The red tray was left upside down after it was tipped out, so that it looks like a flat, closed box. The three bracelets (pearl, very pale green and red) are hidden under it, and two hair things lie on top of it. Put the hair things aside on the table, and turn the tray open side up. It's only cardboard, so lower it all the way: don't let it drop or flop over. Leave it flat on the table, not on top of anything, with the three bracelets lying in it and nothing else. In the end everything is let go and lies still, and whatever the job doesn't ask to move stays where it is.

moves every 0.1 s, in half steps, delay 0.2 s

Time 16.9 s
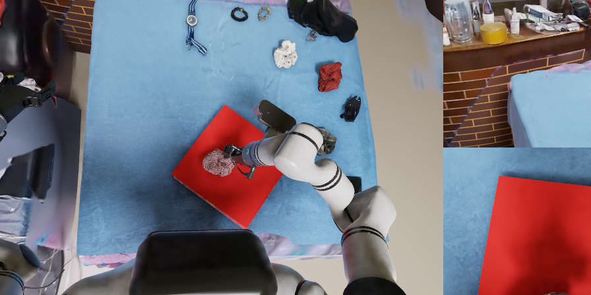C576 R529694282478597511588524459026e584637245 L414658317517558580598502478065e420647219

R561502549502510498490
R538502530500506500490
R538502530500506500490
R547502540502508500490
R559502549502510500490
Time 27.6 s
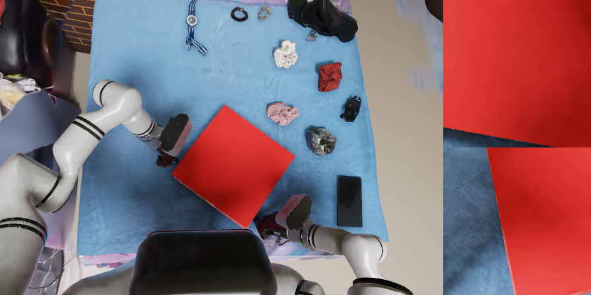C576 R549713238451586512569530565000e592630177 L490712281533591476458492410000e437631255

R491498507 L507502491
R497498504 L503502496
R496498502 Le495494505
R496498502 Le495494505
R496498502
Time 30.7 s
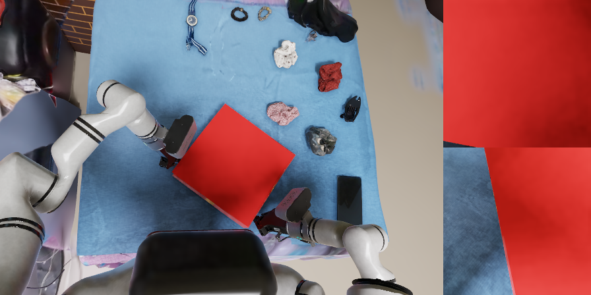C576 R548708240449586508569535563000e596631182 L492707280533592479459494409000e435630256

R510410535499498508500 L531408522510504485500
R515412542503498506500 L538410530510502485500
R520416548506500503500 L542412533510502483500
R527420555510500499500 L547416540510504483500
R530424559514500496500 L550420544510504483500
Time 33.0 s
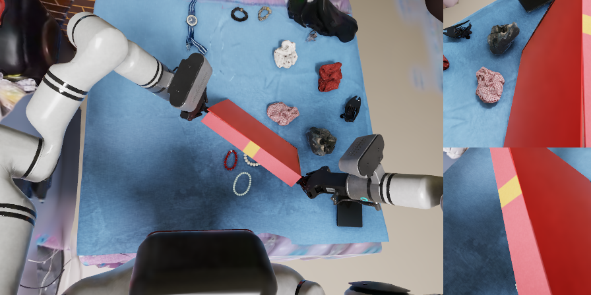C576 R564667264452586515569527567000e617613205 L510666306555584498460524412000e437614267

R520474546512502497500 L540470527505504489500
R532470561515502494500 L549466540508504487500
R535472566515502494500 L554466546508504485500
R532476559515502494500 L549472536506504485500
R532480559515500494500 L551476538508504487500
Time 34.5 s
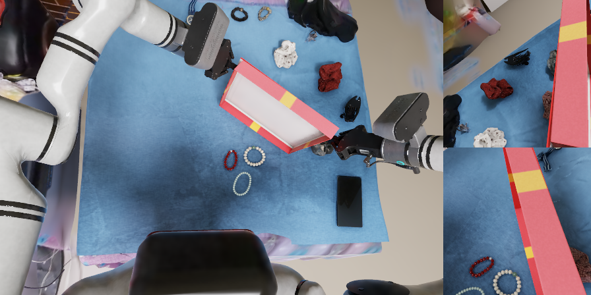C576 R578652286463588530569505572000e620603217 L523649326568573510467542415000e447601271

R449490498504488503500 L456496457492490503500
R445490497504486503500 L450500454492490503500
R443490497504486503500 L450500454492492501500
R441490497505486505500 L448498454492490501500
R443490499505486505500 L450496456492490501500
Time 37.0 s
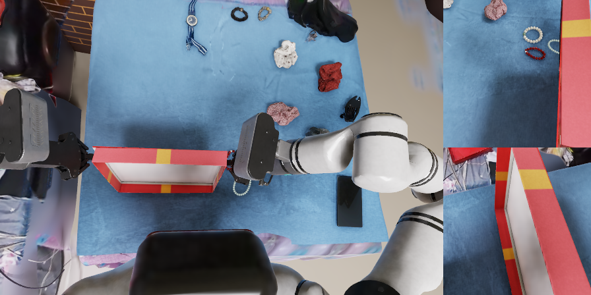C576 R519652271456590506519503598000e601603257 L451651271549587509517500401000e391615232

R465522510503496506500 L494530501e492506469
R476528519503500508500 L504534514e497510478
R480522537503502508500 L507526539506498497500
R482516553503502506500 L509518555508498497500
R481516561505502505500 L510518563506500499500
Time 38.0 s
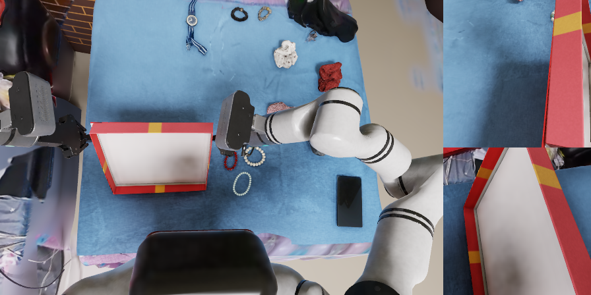C576 R514664289456589511515495599000e594610260 L445664287546588513522503402000e393618233

R482528553504500503500 L511528555508500501500
R485534554504502503500 L511536559508502501500
R484532550506502503500 L511534555508502499500
R484536548506500503500 L510538551506500499500
R484542550506500503500 L510544551508500499500
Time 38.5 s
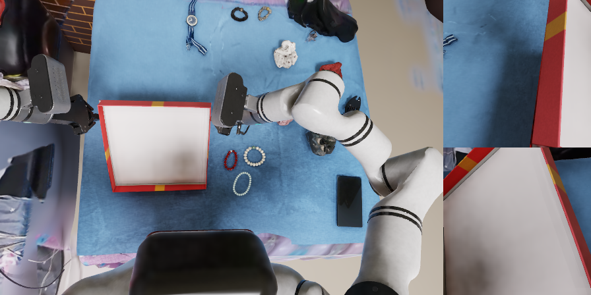C576 R514673304457589516515490598000e590614261 L445673301544588518521509403000e397620239

R485542544506500503500 L512540547508502501500
R483544540506500503500 L511544543506500501500
R485552540506502503500 L511550543508500499500
R484550534506500503500 L511550539508500499500
R485552528506500503500 L512552535506500499500
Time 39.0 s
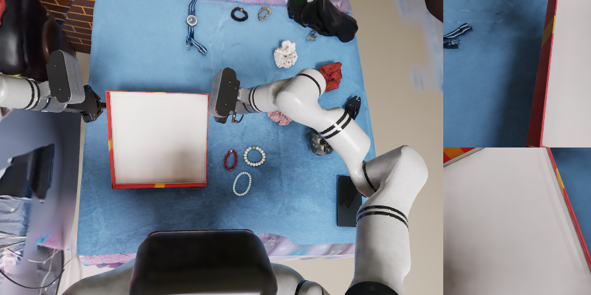C576 R513686316458588521515485598000e585619261 L444686313542588523522515404000e403623243

R487558526506502503500 L514556532508502501500
R487558522 L514552529508502501500
R486554516504500501500 L513550521
R485546512 L512546517506500499500
R487540508504500501500 L514538512
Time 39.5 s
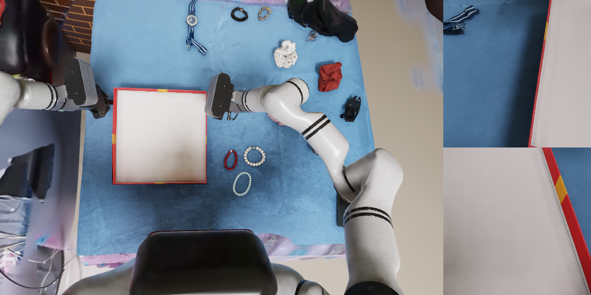C576 R513701323459587525515479597000e579625260 L444701321540587528521521404000e409628245

R487532506 L513532508
R486522502 L513520508504502500500
R488516501 L515512508
R486514502502500504500 L513514504
R486512500e491514491 L512512502
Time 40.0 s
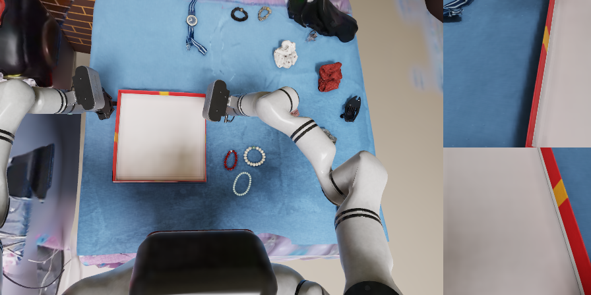C576 R513711325460587528515477596000e575628259 L444710323539587531521524405000e413630246

R488512500 L515508504
R490512497 L514510502502500498500
R489512495500500502500 L514510502e512512497
R489514495 L514512500
R489510495 L516508498
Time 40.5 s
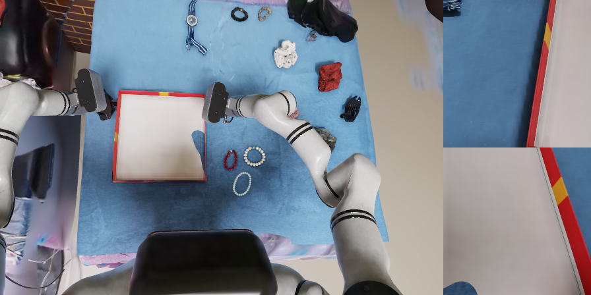C576 R512714326459587529516475596000e573630258 L444714324538587532522525406000e414631246

R489504495 L516502496
R489500493 L516500496
R489500493 L514500496
R489500493 L514500496
R489500493 L514500496
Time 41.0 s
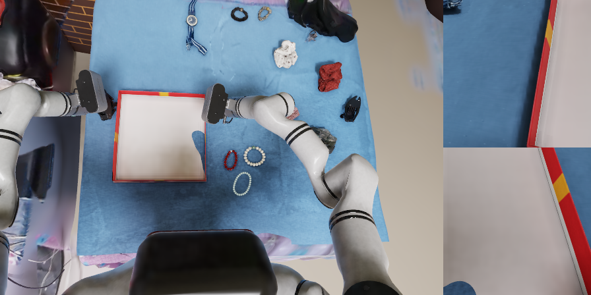C576 R512715326460587530516475595000e572630258 L444715324538587532522525406000e416632246

R489500493 L514500496
R489500493 L514500496
R489500493 L514500496
R489500493 L514500496
R489500493 L514500496
R489500495 L514500496
R489500493 L514500496
R489500493 L514500496
R503500496 L500500496
R518500496 L485500496
R530492494 L475494493
R540490495 L465488494
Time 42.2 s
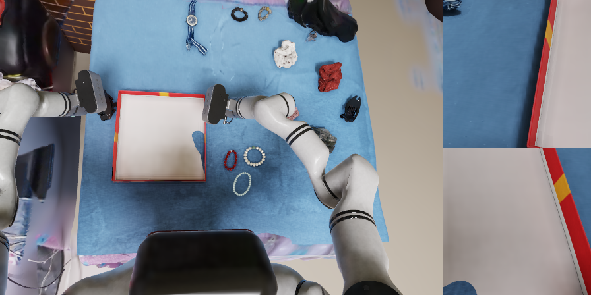C576 R512715326459586529515475596000e572630258 L444715324539586532522526406000e416631246

R540464485 L468460484
R535438473 L472434473
R539452459497504492500 L464438468502500504514
R546476446492508487500 L456446469500500504512
R543484440490508485500 L456446469499500504510
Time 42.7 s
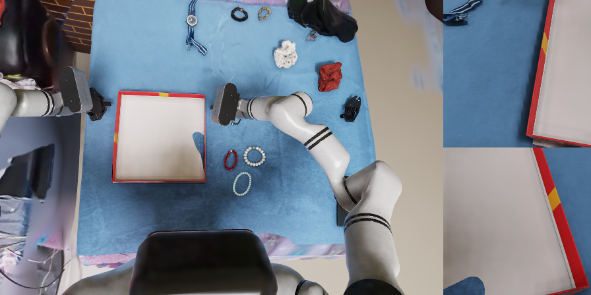C576 R517704321457585529517476596000e582629255 L439704320541585532522525406001e409630242

R532492470495506491500 L470468486
R532504466493508489500 L466472484500500502522
R537506445488514485500 L459458477500500502522
R538506433488512483500 L449448476500498504514
R531506462493508489500 L466470484
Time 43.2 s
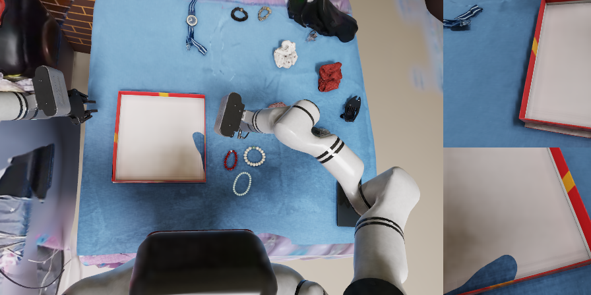C576 R523700308466591525523482596000e589627252 L432692314541586532521525405025e401627236

R530506462491508489500 L466472484500500502521
R535504445488512485500 L461460477500500502521
R536504433486512484500e499512488 L451450476500498504514
R528504462493508489500e497512490 L468472484
R523504461493508491500 L475482491500498502512
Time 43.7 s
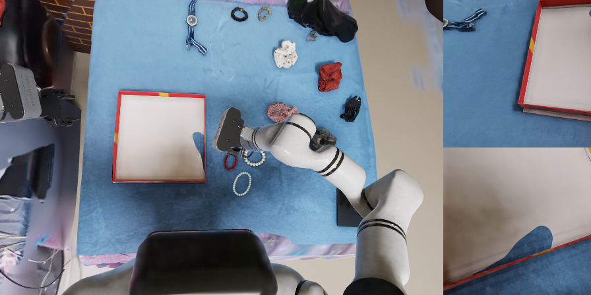C576 R529701294478596517530490595000e590628251 L424682309541586532521525406052e395623232

R531504444488514487500 L476478487500500502511
R534506431484514484500 L470472488500500502507
R523504461491506489500 L479484493
R521504461493506489500 L488496498
R529506446488512487500 L492502499
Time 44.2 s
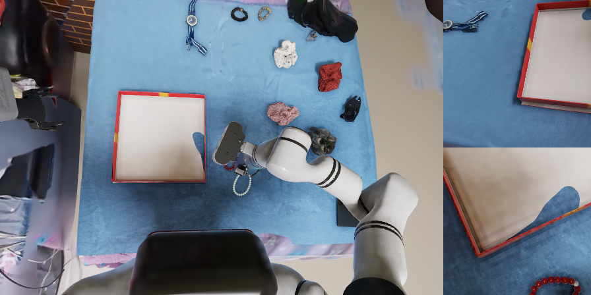C576 R534701281488599510538495592000e590630249 L419675306541586532521525406064e392619229

R532508434486512486500 L492502499
R523506461493508489500 L492502499
R512528480495504495500 L492502499
R513546488498504496500 L494500501
R512546486498504496500
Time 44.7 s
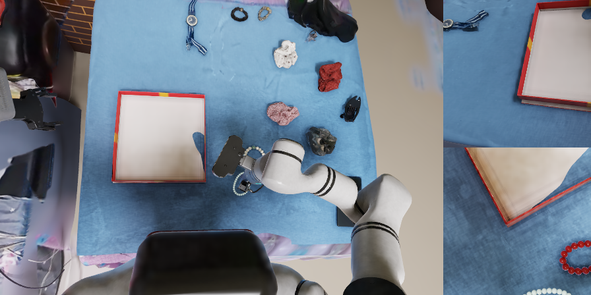C576 R539703268497600502544500590000e588632248 L418675306541586532521525406064e391618229

R511538491498504496500
R509528493
R508522497
R506522501
R508520501e494512487
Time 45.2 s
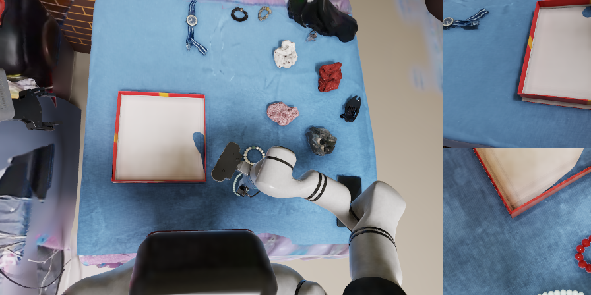C576 R540712266499600500546501589000e588635244 L418675306540586532521525406064e391618229

R508518499e494512487
R508516499
R508516501
R508516501
R508514501
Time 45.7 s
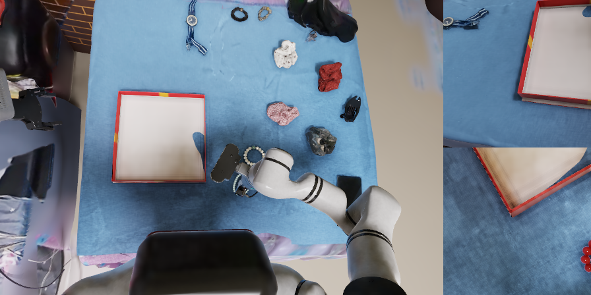C576 R540716266499600500546501589000e587637242 L418675306540586532521525406064e391618229

R500500500500500500500
R500500500
R508498503
R508494503
R506498503
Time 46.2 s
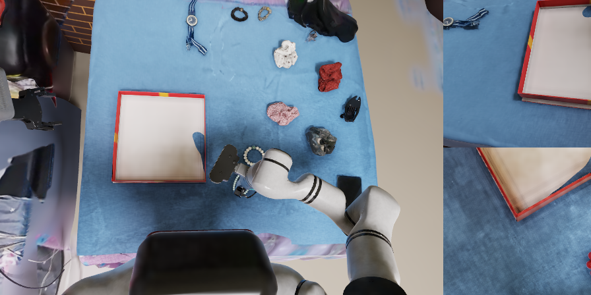C576 R538716265497600499545502589000e587637242 L418675306540586532521525406064e391618229

R510502503
R510502503
R513496504
R517492504
R517494504501502496500
R521498505
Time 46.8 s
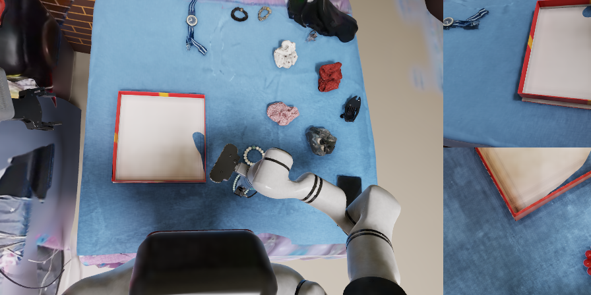C576 R539715265498600500545501589000e587636243 L418675306540586532521525406064e391618229

R515500504
R508500503
R506500501
R504500501
R504500501
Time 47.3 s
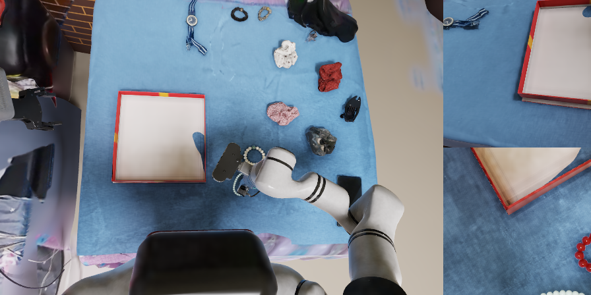C576 R541714266499600500546500589000e588636243 L418675306540586532521525406064e391618229

R504502500
R504502500
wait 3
R500502498
R496504497500500498500
R496502497500500498540
R496500500500500500540
R498500502500500500540
R498500502500500500535
R498500500500500500522
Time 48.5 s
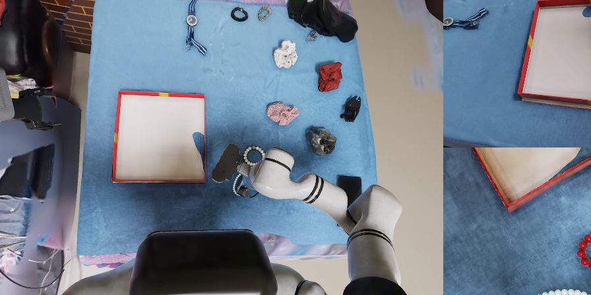C576 R541715266500600500546500589035e587636243 L418675306540586532521525406064e391618229

R498500498500500500511
R498500500500500500510
R498500500500500500510
R498500500500500500510
R500480500500500500510
R500460500500500500510
R495446509500500500510
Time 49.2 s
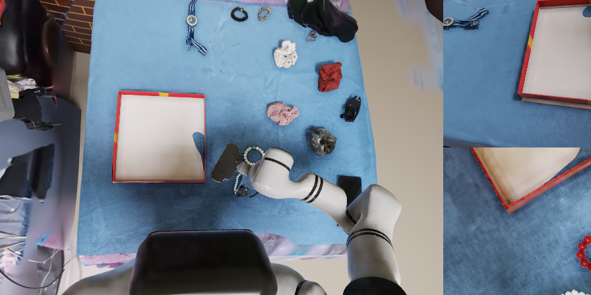C576 R541714266501600500546500589053e587636243 L418675306540586532521525406064e391618229

R494442513500500500510
R490448513502498500510
R491456511502498498510
R495476507500500500510
R498492502500500500510
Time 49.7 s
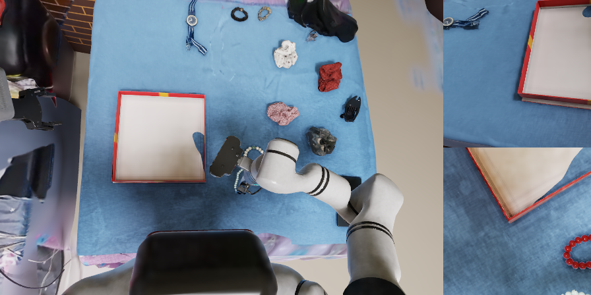C576 R539701267501600500546500589053e585633249 L418675306540586532521525406064e391618229

R502500500500500500510
R502500502500500500510
R500500502500500500510
R478500521502506502510
R455500542504514503510
R440498550507516505510
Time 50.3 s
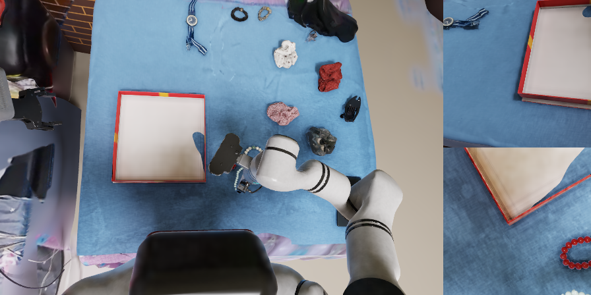C576 R538699268501600499547500588053e583632251 L418675306540586532521525406064e391618229

R441498548505514505510
R441498548505514505510
R462498531502510504510
R461498529502508504510
R453500540504514503510
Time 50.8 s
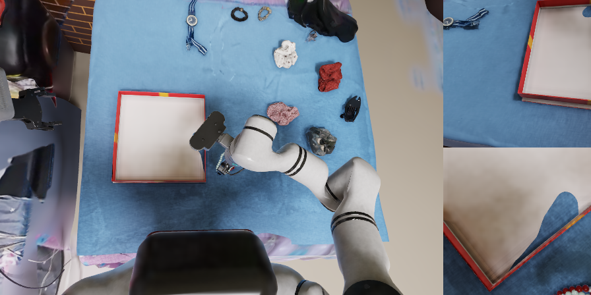C576 R525699280497600503559499581053e573631257 L418675306540586532521525406064e391618229

R439498548507516505510
R461498529502508504510
R462498531502508504510
R453500542505514505510
R439498548505514507510e459472523
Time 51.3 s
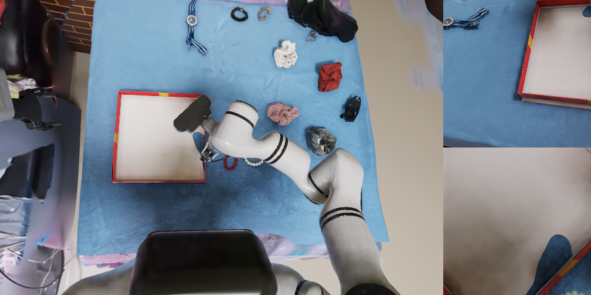C576 R515699289495600507567498574053e564629260 L418675306540586532521525406064e391618229

R463500529502508504510e474474521
R464496531504508501510
R457500542504514501510
R439498548505514505510
R461498529502510504510
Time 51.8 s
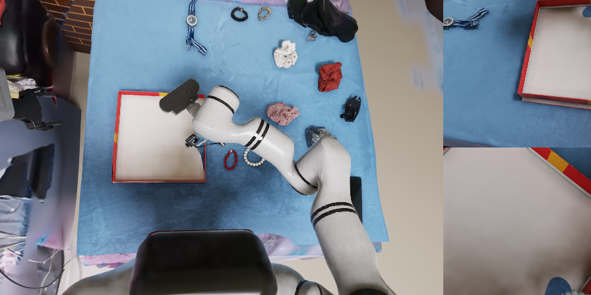C576 R504700299493599510576499565053e555624264 L418675306540586532521525406064e391618229

R470518520502506502510
R474536519502506502510e472486502
R474536517502504502510e472486502
R478526517502504502510
R485518510502502502510
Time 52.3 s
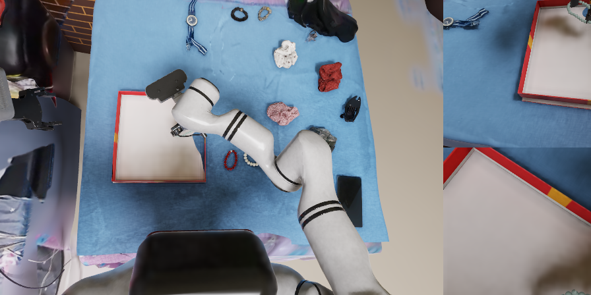C576 R496704306492599513581499559053e546621265 L418675306540586532521525406064e391618229

R488516503500498502510
R496518502500500500510
R494516501500500500510
R494516501500500500510e488490501
R496514502500500500510e490490503
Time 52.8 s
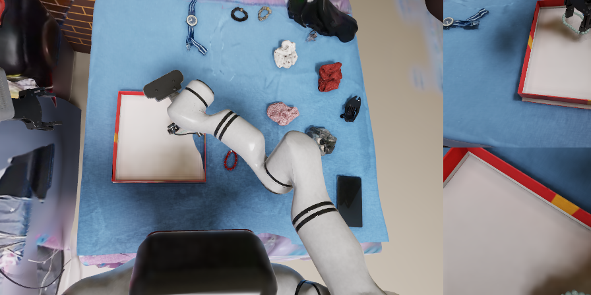C576 R493710308491599514582499557053e541620264 L418675306540586532521525406064e391618229

R497510504500500500510
R499512504500500500510
R494508499500500502510
R496502499500500502460
R498502498500498500460
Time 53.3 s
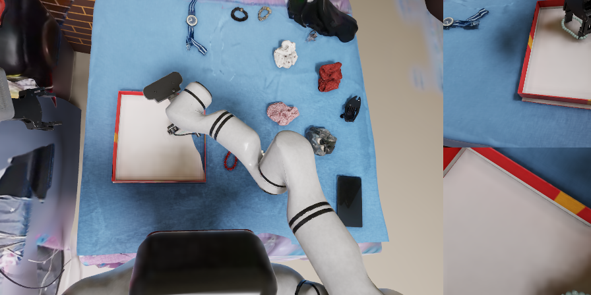C576 R493713309491599514582499557053e538619264 L418675306540586532521525406064e391618229

R500502500500500500471
R498500500500500500490
hold
hold
hold
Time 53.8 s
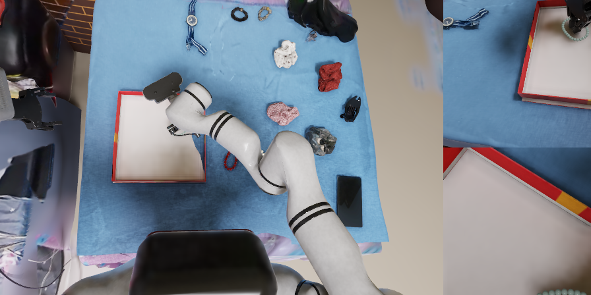C576 R492713309491599514582499557014e538619264 L418675306540586532521525406064e391618229

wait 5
R500470500500500500493
R502438500500500500493
R532442496500502498489
R561462488496506497494
R571474487496508497500
R571486485496508497500
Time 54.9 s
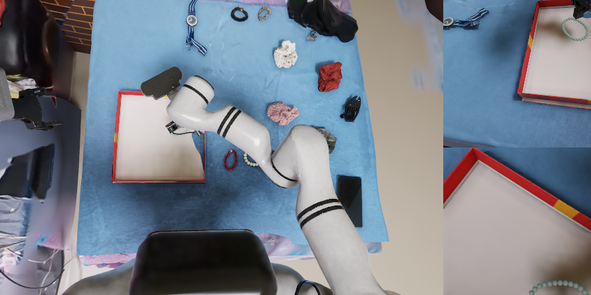C576 R494703307490599513582500557000e545617267 L418675306540586532521525406064e391618229

R574498481496508497500
R578502476496510497500
R555502485498506496500e546500500
R557504487496506497500e544498498
R562500482496506499500
